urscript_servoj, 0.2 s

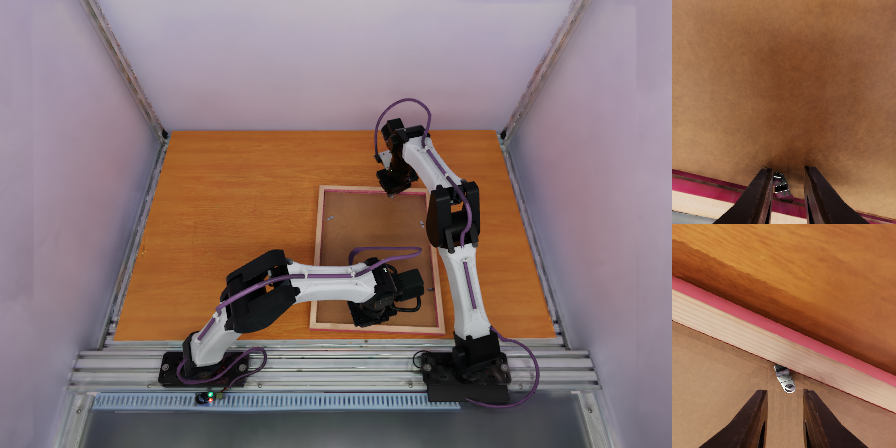R joints 15 145 132 -72 0 -8, 492 -169 40, 7 2 -100, 38 -92 1, 17. L joints -73 124 90 -55 -1 -89, 120 -86 26, 1 -1 -100, 27 -96 1, 18. Camera -163 4 967, 51 -1 -86, 0 -100 1
servoj([0.2657, 2.5394, 2.3117, -1.2580, -0.0034, -0.1317]) # right
rq_move(207) # right
servoj([-1.2804, 2.1566, 1.5706, -0.9681, -0.0141, -1.5566]) # left
rq_move(206) # left

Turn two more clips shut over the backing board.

servoj([0.2657, 2.5525, 2.2988, -1.2454, -0.0036, -0.1329]) # right
rq_move(203) # right
servoj([-1.2836, 2.1227, 1.5642, -1.0176, -0.0085, -1.5598]) # left
rq_move(208) # left
